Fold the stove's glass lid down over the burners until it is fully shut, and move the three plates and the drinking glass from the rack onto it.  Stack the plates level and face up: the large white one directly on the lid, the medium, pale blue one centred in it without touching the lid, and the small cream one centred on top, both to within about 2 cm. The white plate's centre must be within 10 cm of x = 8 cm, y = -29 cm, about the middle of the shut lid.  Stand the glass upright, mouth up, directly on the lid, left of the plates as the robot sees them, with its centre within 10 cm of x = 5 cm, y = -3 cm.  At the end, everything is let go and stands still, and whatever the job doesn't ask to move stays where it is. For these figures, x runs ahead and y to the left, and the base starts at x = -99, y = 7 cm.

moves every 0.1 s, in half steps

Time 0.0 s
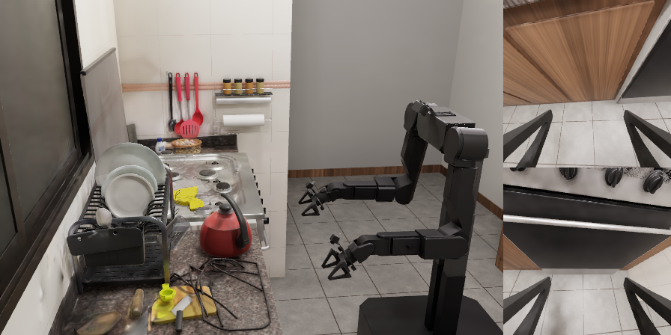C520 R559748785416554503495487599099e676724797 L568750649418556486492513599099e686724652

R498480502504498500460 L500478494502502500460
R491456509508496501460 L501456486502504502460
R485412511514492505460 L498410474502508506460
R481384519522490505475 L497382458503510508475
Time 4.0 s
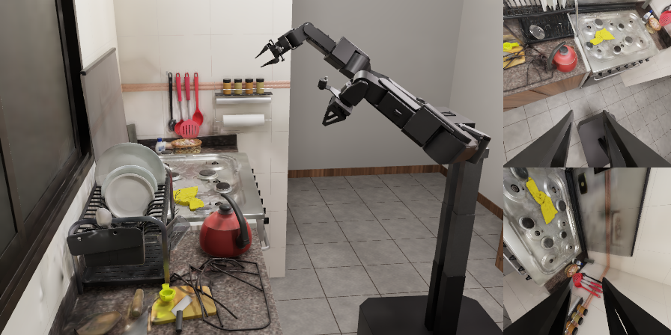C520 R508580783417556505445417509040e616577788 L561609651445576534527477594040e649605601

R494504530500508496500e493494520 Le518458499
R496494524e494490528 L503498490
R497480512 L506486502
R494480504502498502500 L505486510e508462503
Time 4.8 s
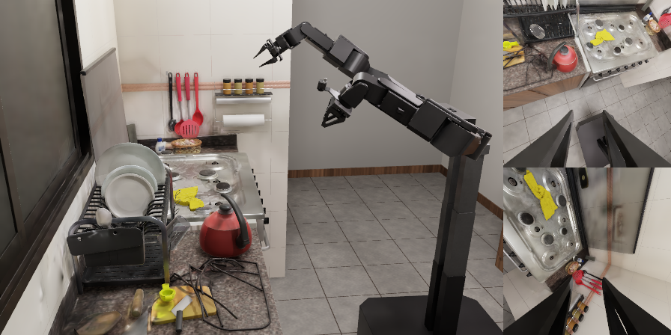C520 R507580786418557506443418510040e615575788 L560609649444576533525477594040e653599600

R496480500e499476484 L507492509
R498480502 L505498508e508466501
R498474496 L506502506e510468501
R494482498 L508500505
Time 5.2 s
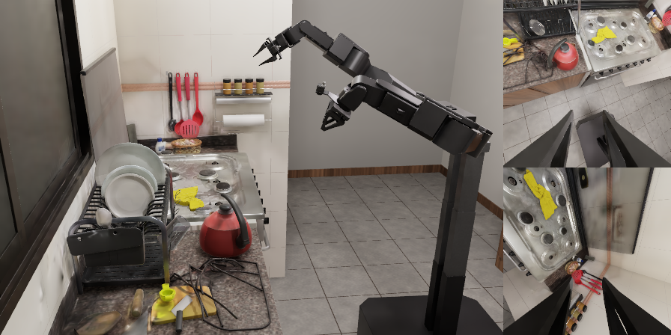C520 R506578787418557507443418509040e615572787 L560612649446577532524477594040e653597600

R494480498 L507484509
R496482496 L507486511
R494488496502500500500 L507492509
R494488496 L508494507
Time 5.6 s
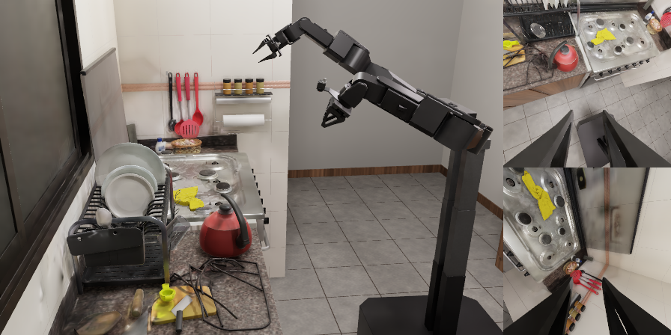C520 R506575787418557507444418509040e615569786 L560609649445577533525478594040e654594599

R492498495504500498500 L507498509e508476499
R494496496 L508498507e508474499
R494492498 L506500504
R494492496 L502488504
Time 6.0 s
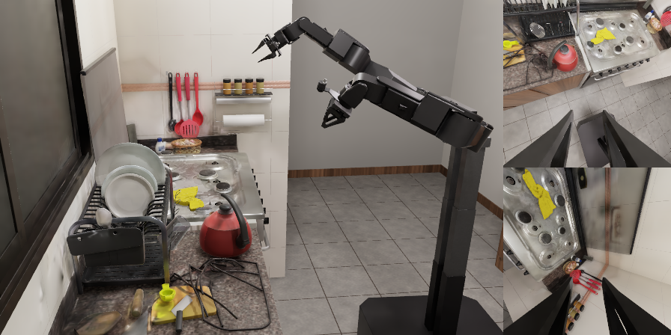C520 R505575786418557507443418508040e614568785 L560610650445577533525478594040e654592599

R494486496 L504494504
R494490498 L502496504
R494486498 L504496502
R492494497504500498500 L502494502
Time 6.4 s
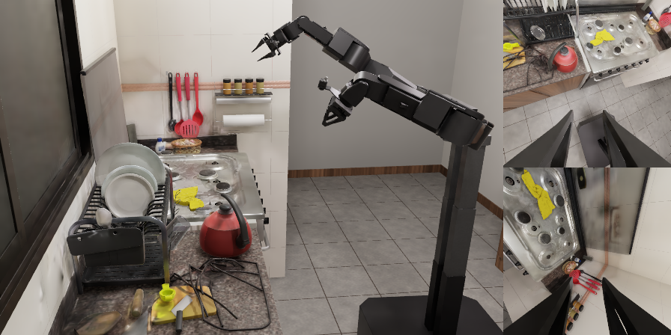C520 R505574786418557507443418508040e614566784 L561608650444576533526478594040e655590599

R494490498
R496488496
R496486496 L502504502
R496490496 L502504502
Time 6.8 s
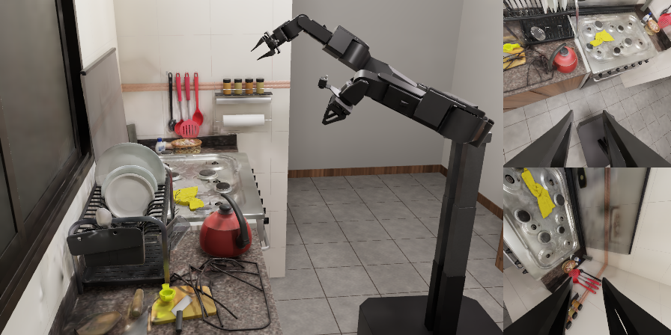C520 R504572787419558507443418507040e613564784 L561607650444576533526478594040e655588598

R496492494 L502506502
R498496496
R498498496
hold
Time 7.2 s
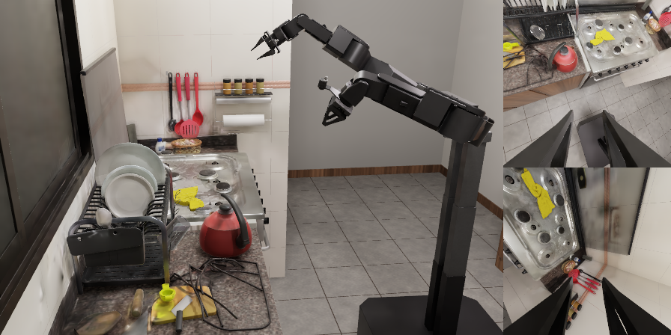C520 R504572786419558507443418507040e613564784 L561608650444576533526478594040e655588598

R498498498
R498498496
R498498500
hold
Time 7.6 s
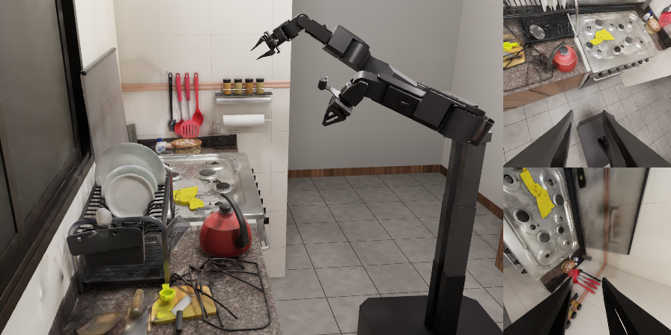C520 R504572786419557508443418506040e613564783 L561608650444576533526478594040e655588598

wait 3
B505499500
B510499500
B515498500
B519498500
B520498501
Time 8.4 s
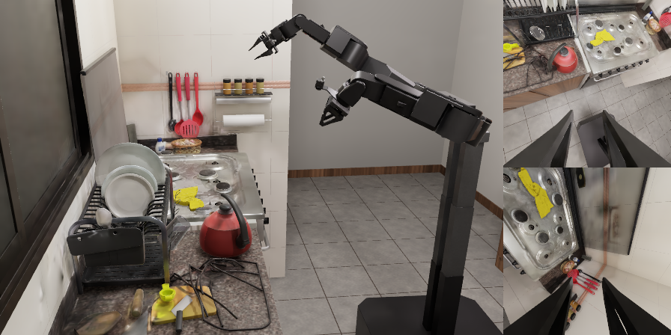C520 R501572786419558508443418506040e611564783 L558608650445576533526478594040e652588598

B521497501
R500496500 B521497501
R500496500 B521497500
R500496498 B521497500
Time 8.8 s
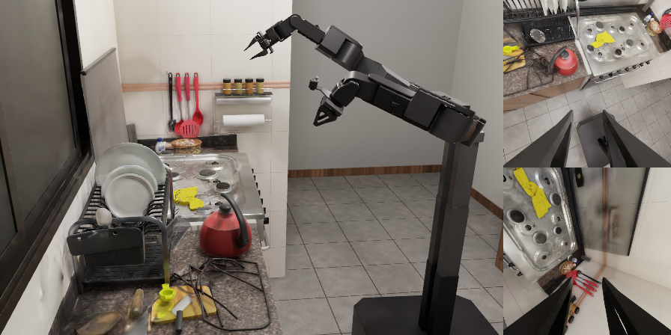C520 R496572786419558508443418506040e606564783 L553608650445576533526478594040e647588598

R500496498 B520497501
R500494498 B520497501
R500496500 B520497500
R500496500 B520497500
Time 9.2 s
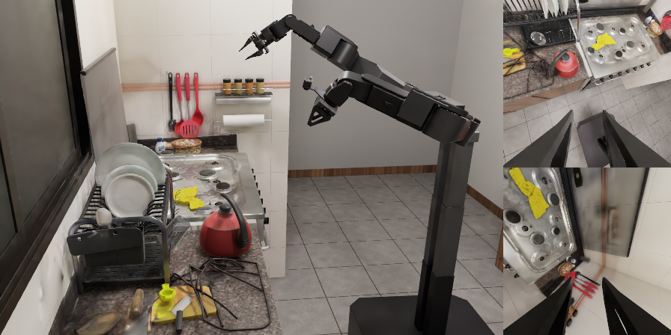C520 R491572786419558508443418506040e601564783 L548608650445576533526478594040e642588598

R500494500 B521497501
R500494500 B521497501
R500494500 B521497501
R500496500 B521497501
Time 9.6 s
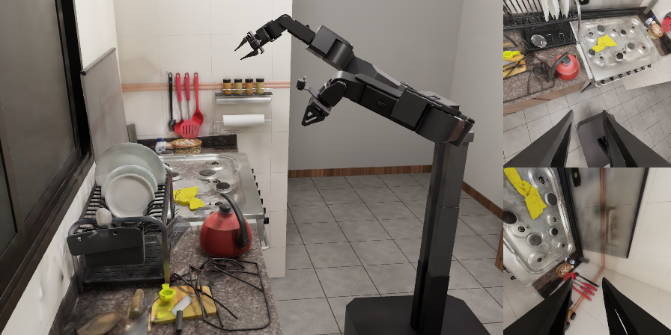C520 R486572786419558508443418506040e596564783 L543608650444576533526478594040e638588598

R500496500 B521497501
R500496500 B520497501
R500496500 B520497501
R500494500 B520497501
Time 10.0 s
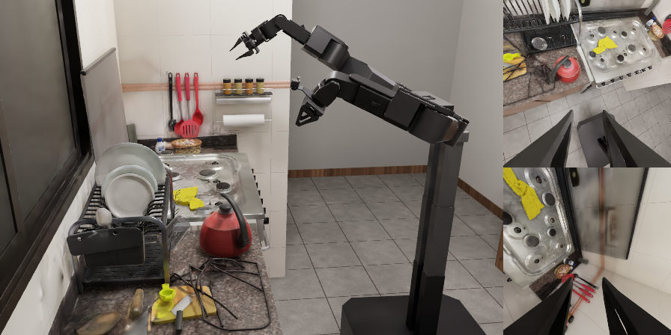C520 R482572786419558508443418506040e591564782 L539608650444576533526478594040e633588598

R500494500 B520497501
R500496500 B521497500
R500496500 B521497500
R500496500 B521497501
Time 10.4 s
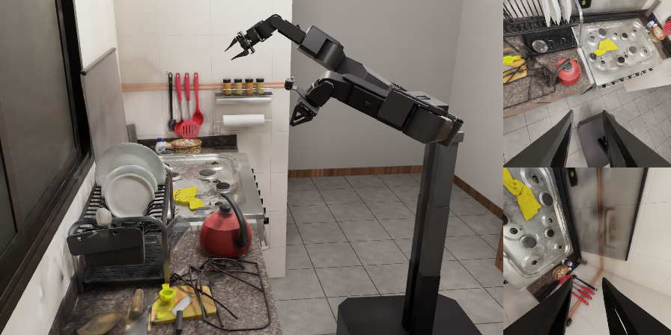C520 R477572786419558508443418506040e586564782 L534608650444576533526478594040e628588599

R500496500 B521497501
B521497501
B520497501
B520497501
